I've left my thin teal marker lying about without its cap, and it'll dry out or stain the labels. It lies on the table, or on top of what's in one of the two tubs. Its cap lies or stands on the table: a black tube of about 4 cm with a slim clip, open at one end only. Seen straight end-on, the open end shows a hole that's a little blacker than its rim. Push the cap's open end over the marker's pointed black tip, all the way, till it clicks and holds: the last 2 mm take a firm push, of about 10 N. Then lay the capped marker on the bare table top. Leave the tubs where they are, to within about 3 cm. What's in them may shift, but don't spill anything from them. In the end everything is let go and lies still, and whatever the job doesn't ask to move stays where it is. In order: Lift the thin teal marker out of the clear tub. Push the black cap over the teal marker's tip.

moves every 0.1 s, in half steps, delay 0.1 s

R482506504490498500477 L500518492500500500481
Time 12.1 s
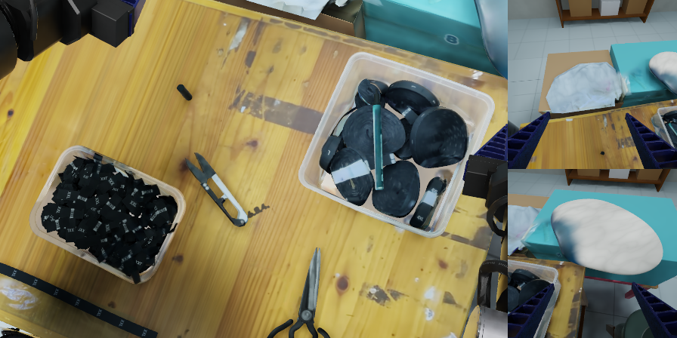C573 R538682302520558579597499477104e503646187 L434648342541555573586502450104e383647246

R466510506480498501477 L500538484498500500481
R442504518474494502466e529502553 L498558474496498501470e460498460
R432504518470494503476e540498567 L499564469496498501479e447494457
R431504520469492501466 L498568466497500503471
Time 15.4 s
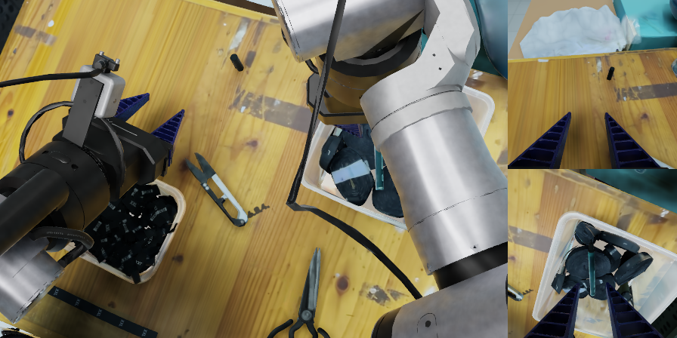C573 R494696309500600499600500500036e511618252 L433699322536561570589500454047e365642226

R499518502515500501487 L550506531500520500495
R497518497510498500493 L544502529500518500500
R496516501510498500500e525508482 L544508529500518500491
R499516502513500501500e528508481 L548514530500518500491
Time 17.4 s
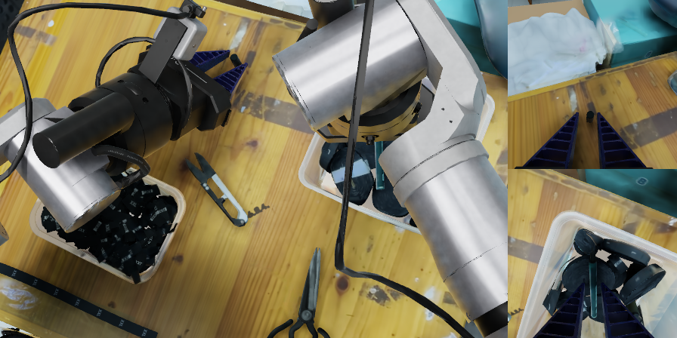C573 R494704310499599514600501500023e518622246 L453707337550562561577500437027e372644252

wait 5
R500502500500500500494 L502500500500500500492
R500502500500500500494 L503500497500500500492
R502502500500500500479 L501500498500500500477
R504502499500500498481 L500502500500500502480
R507502496500502498492 L498502500500500502491
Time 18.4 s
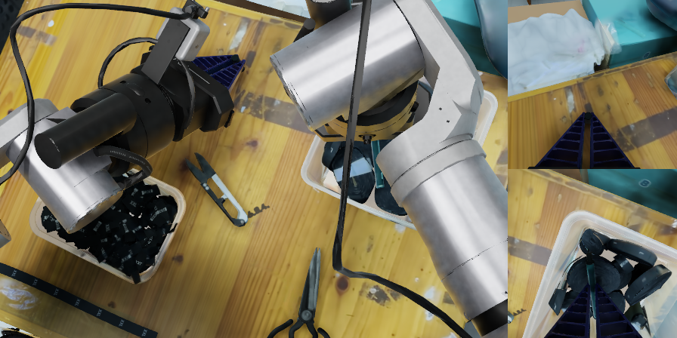C573 R493704311499599514600501501008e517622246 L454707337550561561577500436009e372644252

R507502496500502498492 L498500500500500500491
R505502497500500498492 L498502500500500500491
R502470491 L501478494496500499491
R501438487 L503454487491500498491
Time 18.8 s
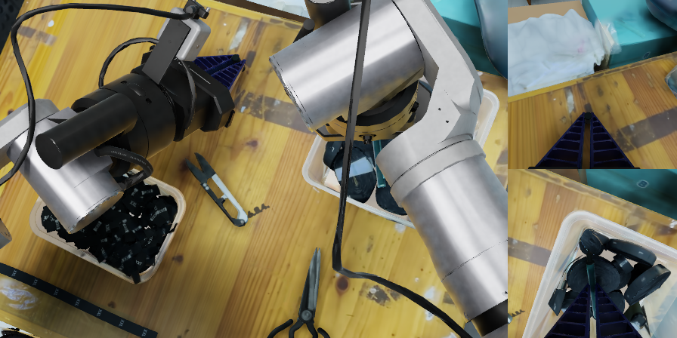C573 R494703310500599514600500500008e518622246 L454707337550562560577500436009e372643253

R485418479502496508492 L511442475482504492491
R477412464501494512492 L513446466473504490491
R476430450499488523492 L516444461473504490491
R473446447499484531492e565490460 L522444452471504488492
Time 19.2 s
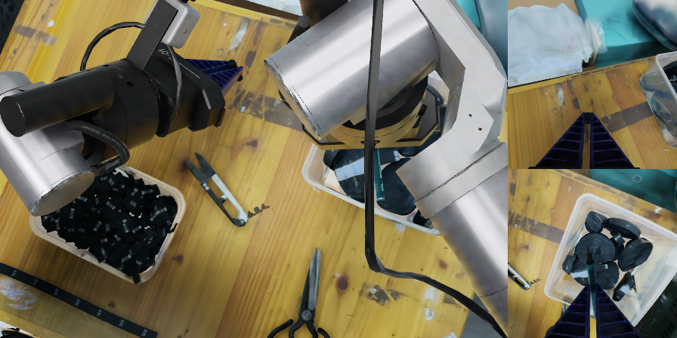C573 R492688303494599512600506503008e526621242 L456697330555568548575485436009e367640257

R481462443499486531492e565490454 L519452448473504490492
R479470443502484528492 L519454450475504489492
R482482457501488522492 L512468464482504492492
R480486459501490522492 L512470464484502493492
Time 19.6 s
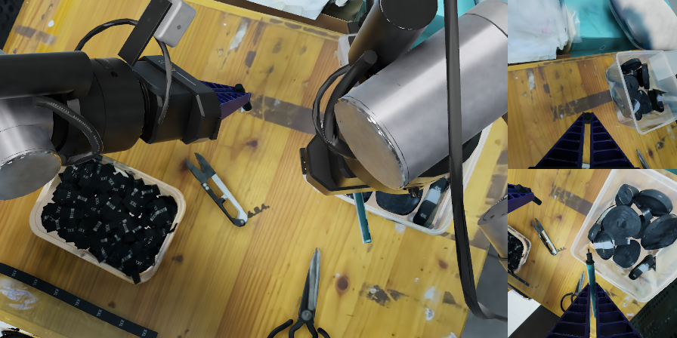C573 R488681291472596509595527514008e537620233 L460688319561572532572466439009e364638261

R476486448502488526492 L517468449476502493492
R483490455503492520492e528500454 L517470457482502494492
R481492455503492522492e526500453 L515472459482502494492
R477494444502486528492 L518472444476504493492
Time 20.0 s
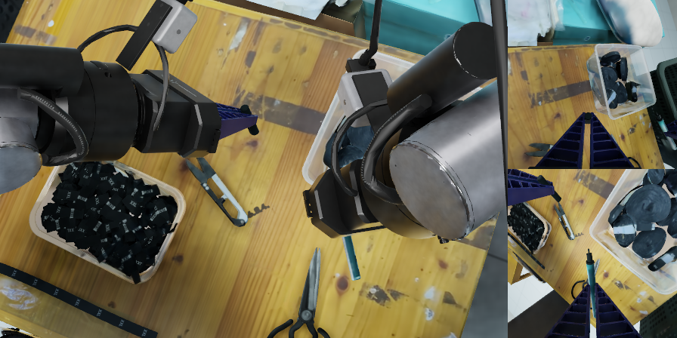C573 R484679282456589507588542521008e542622223 L463682309565573520569454444009e364637262

R483498455501492520492 L515476459482502494492
R484500459503492522492 L517476457480502492492
R476500448505488532492 L519474442473504492492
R487504460503494520492 L516482461483502496492e513508495
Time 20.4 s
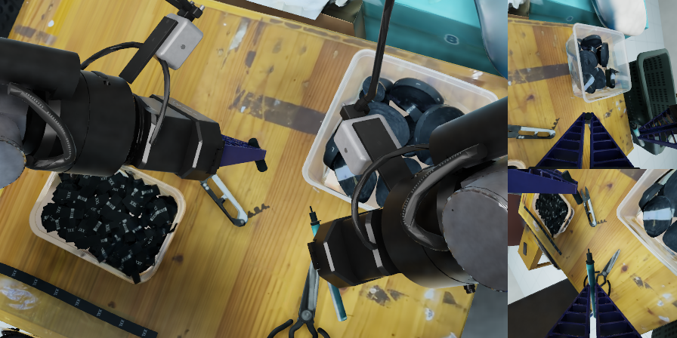C573 R479679271439579504576557530008e545624213 L466678298569572506565442452009e364637262

R489504470502494518492 L513486466483502496492e515510492
R483502469506492525492 L513484460478502493492
R489508470503496522492 L511488467480502494492
R491506479503496520492 L508496471481502496492
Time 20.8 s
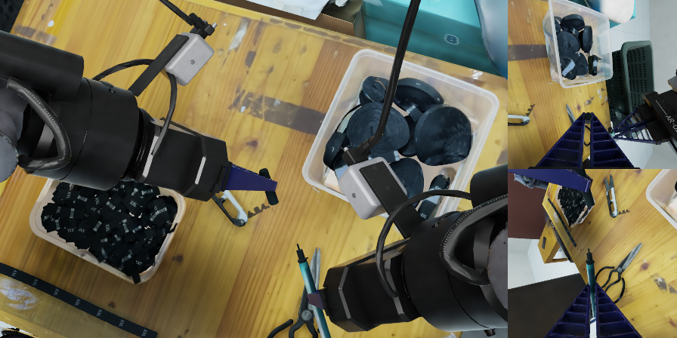C573 R476680263427568502564567536008e544626204 L469674290572569494562433459009e367639261

R493506487505494519492 L507496476483500496492
R493506489504496516492 L506496482485500497492
R494504491501498512492 L504498483487500497492
R494502493500498510492 L504498489491500498492
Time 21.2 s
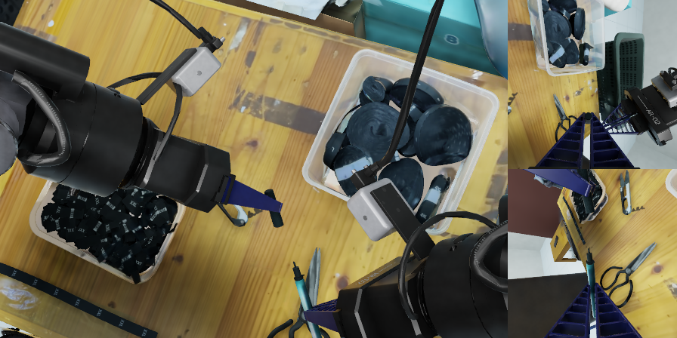C573 R475682260419559501554573541008e542628200 L471673284573566485559427467009e368639261

R495502497503498512492 L504500489489502498492
R496502499504496516492 L503502487485502497492
R496504501504496516492 L504502491485500497492
R497504503504498516492 L502502491487500497492
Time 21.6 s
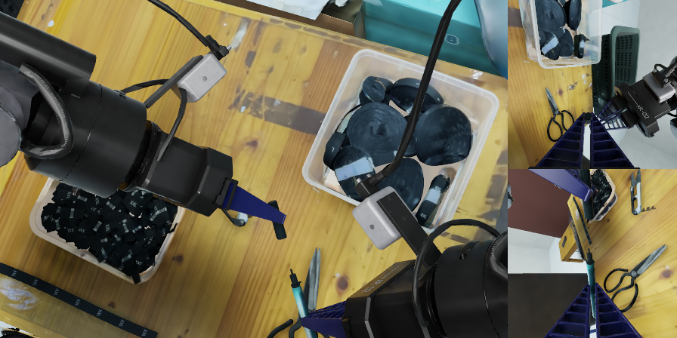C573 R474683259414551499546577544008e541630200 L471673282574563478558423473009e369640261

R499500502502500510492 L501500496493502497492
hold
R499496502
R499496502
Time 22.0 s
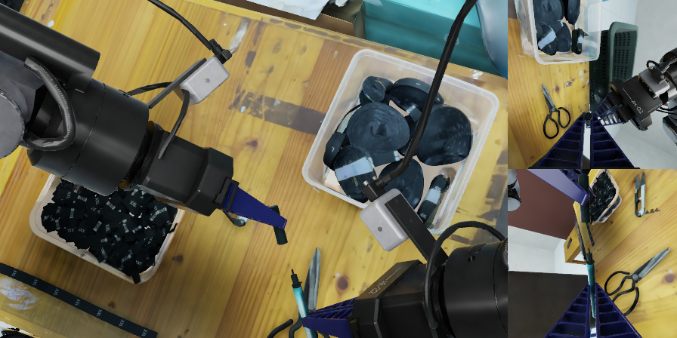C573 R474683259411546500541579545008e539631201 L472673281575561475556421476009e369640261

R499496502
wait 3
R496498501498500499492
R496498501494502499492
R495496505
R496494509
R497494515
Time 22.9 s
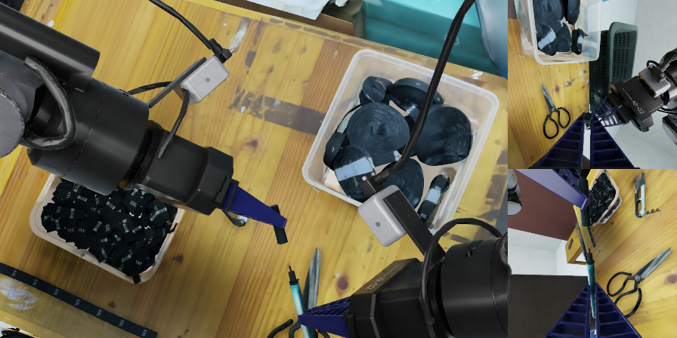C573 R473682260411546499542580543008e539631201 L472673281575561475556421476009e369640261

R496492517
R495490522
R495490524
R495490524
